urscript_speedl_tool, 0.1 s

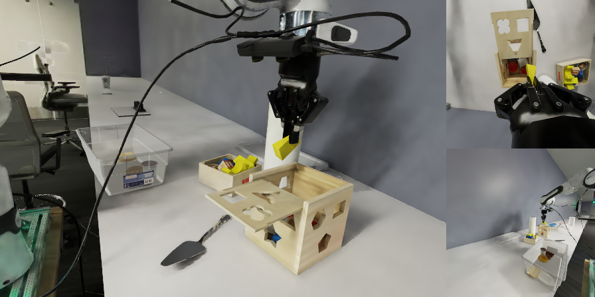R 140 142 527, 0 100 -3, -55 2 83, 12. Camera 359, 1 31 95, 100 -5 0

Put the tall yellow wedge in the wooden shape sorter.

speedl(in_tool([-0.015, -0.059, 0.062, 0.00, -0.01, 0.07]), a=5)
rq_move(255)
